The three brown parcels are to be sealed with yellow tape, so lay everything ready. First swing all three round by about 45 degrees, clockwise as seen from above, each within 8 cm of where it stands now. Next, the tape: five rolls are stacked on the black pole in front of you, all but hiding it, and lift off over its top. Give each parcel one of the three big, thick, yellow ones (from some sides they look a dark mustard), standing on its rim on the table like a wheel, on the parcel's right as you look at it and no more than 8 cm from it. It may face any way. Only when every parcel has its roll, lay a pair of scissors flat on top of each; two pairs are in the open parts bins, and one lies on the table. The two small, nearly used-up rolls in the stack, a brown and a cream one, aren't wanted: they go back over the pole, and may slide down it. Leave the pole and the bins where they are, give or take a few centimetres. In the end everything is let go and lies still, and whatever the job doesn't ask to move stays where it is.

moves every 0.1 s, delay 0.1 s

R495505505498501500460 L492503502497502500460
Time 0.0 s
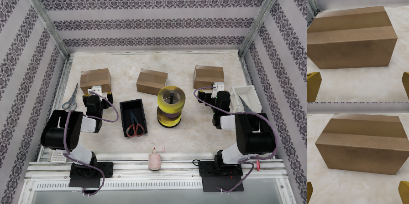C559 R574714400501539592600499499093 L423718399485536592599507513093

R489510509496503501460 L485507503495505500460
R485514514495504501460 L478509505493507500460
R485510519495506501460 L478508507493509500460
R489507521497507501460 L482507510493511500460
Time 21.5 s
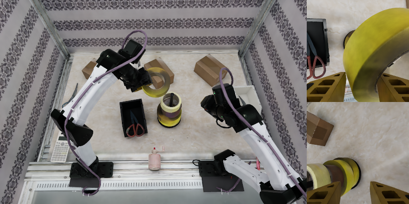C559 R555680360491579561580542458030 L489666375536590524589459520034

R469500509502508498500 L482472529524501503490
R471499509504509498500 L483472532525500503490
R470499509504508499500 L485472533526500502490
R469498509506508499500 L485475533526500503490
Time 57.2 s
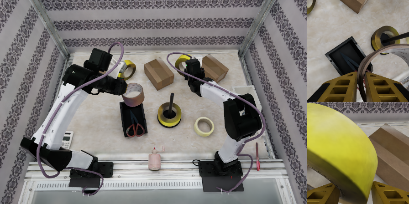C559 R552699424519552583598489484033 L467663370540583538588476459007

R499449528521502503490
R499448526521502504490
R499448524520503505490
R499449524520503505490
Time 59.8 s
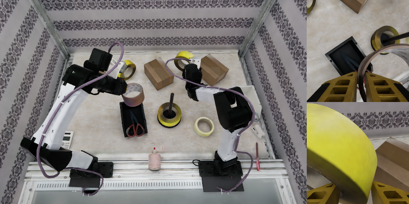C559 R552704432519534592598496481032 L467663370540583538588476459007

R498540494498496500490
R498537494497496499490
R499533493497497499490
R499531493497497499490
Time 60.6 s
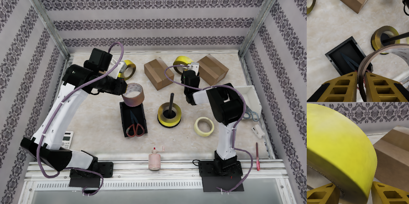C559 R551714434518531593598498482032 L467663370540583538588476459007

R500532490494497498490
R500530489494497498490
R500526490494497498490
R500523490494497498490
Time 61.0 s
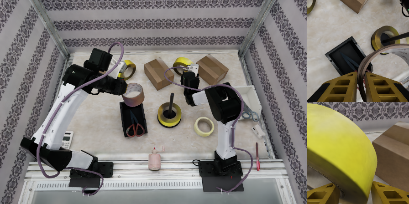C559 R551716434518531593598498482032 L467663370540583538588476459007

R500523490494497498490
R500524490494497498490
R500524490494497498490
R500522491494497498490
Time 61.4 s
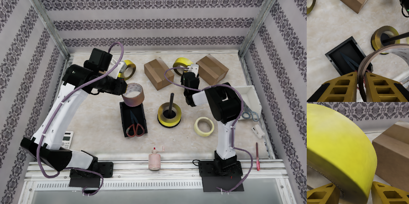C559 R551717433518531593598497482032 L467663370540583538588476459007

R500515494496498499490
R499506497
R499503499
R499503498
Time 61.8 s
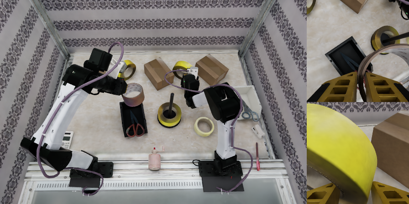C559 R551721431517534593599496484032 L467663370540583538588476460007

R499503499
R500503499
R500503499
R500502499
R500503499
R500503499
R500502499
R500502499
R500502499
R500502499
R500502499
R500502499
R500502499
R500502499
R500501499499500499516
R500500499499500499516
R500500499499500500515
hold
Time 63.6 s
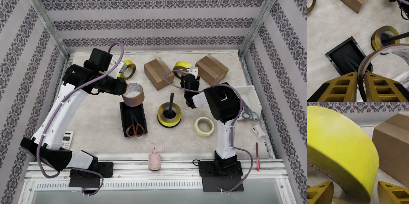C559 R551721431516534593599496484047 L467663370540583538588476460007

hold
R500501498
R499497490
R497493481
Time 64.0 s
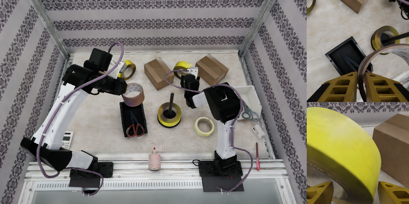C559 R551721431516533593599496484047 L467663370540583538588476460007

R496479475
R493459474
R492453471498500506500
R497461465492501510500
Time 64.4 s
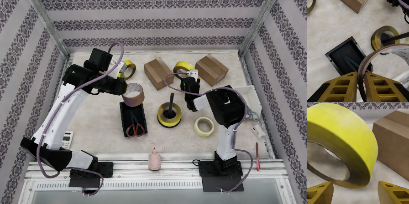C559 R549717424514535593599497487047 L467663370540583538588476460007

R502485458485500513500
R502506454479498515500
R500519451476497517500
R499522451475496518500
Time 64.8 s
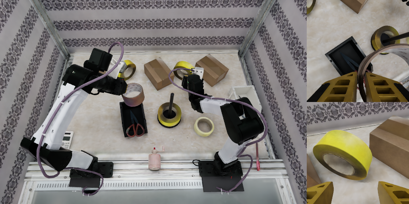C559 R549706415508542590599510487047 L467663370540583538588476460007

R498518451475497519500
R499514452476497520500
R498513452475499519500
R497515451475499519500
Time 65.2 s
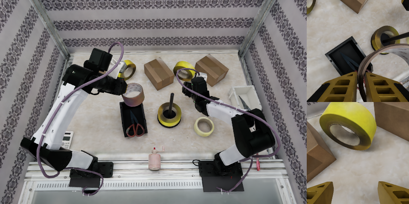C559 R548708403494558581596526488047 L467663370540583538588476460007

R494515451474500518500
R493515451473501518500
R491513451473502518500
R490510452473503518500
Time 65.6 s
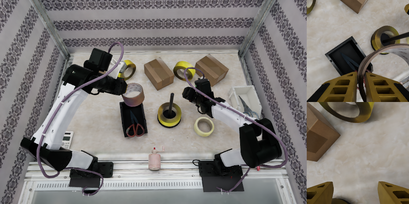C559 R545711392482571568590540482047 L467663370540583538588476460007

R489506455474504517500
R487503457474505516500
R485500459474506516500
R482496461475506516500
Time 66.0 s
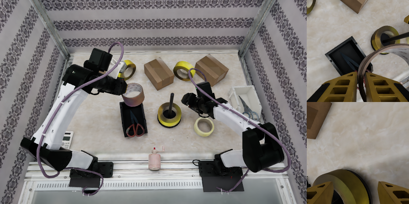C559 R542715381472582550582548468047 L467663370540583538588476460007

R481494462475506516500
R479494462475506515500
R484493470481504511500
R485493472482504510500
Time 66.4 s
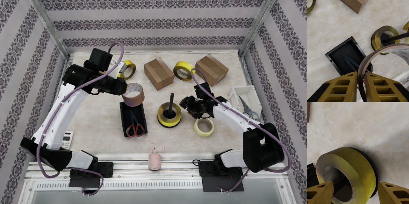C559 R537716372462586535572551452047 L467663370540583538588476460007

R487493473482504509500
R486493473482503509500
R490493478486502507500
R491494480487502506500
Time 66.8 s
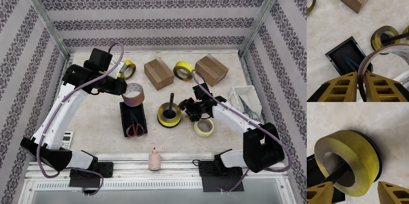C559 R534716367456586526565551443047 L467663370540583538588476460007

R492495481488501505500
R492496480488501505500
R492496480488501504500
R493497480488501504500
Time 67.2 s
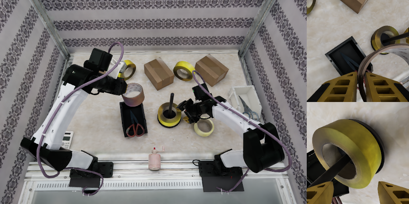C559 R532716365451585521561550439047 L467663370540583538588476460007

R493498479487501504500
R495498480488501503500
R497499482490500502500
R499499484491499501500
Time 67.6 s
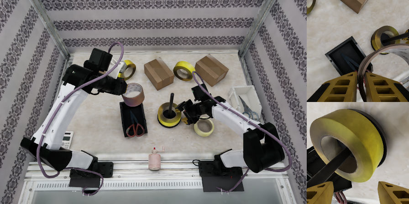C559 R530715363448584518558550435047 L467663370540583538588476460007

R500500485492499500500
R501500486493499499500
R501500486493499499500
R501500488494499499500
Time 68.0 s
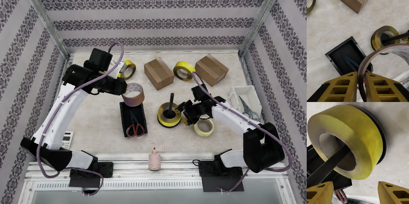C559 R529715362447583516557548434047 L467663370540583538588476460007

R500499491495499499500
R500497495
R500497499
hold
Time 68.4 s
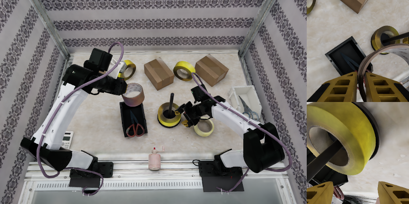C559 R529715359448585511558545432047 L467663370540583538588476460007

hold
hold
hold
hold
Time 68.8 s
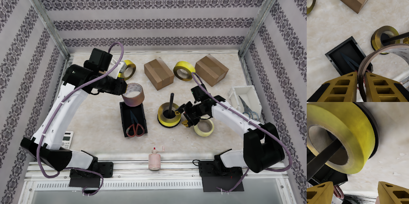C559 R530715359448585510558544432047 L467663370540583538588476460007

R496507503502501502505
R492514504503501503505
R488521506505500504500
R488526505504500503500
R491522505504500503500
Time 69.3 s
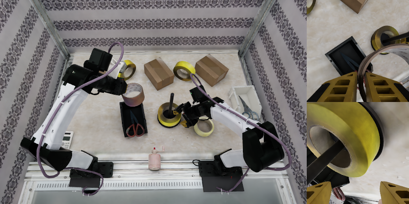C559 R527718360446583512557547433052 L467663370540583538588476460007

R493517506504501503500
R495515505504501502500
R496516503503501502500
R498515501
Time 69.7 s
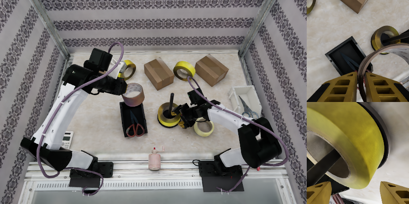C559 R525722361445582514556550434052 L467663370540583538588476460007

R500515501
R500515500
R500517500
R501516499
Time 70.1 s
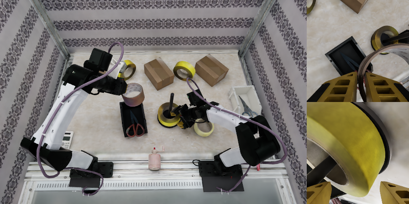C559 R525724362444581515556551434052 L467663370540583538588476460007

R501513499
R501510498
R501508498
R501509497
